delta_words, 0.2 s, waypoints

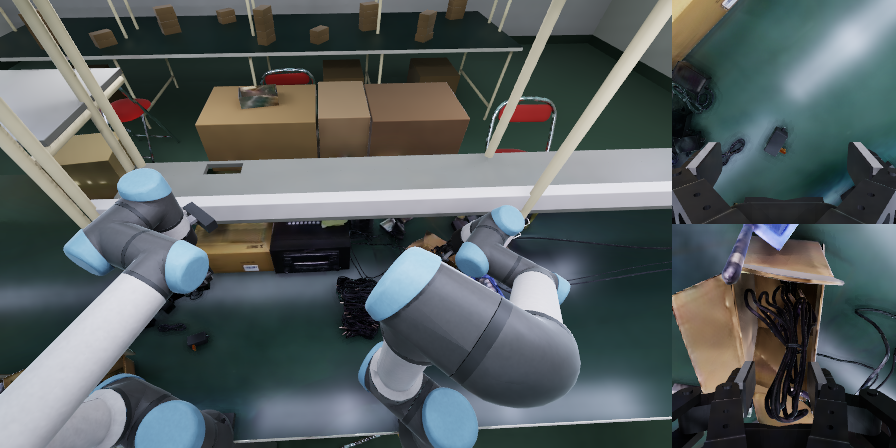R 340 801 579, -26 91 32, -69 5 -72, 36. L -355 650 418, 0 100 1, 78 1 -63, 85. Camera 967, 0 75 66, 100 0 0

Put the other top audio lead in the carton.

R right 2 down 15 away 4 tipnear 2 close 36 L right 0
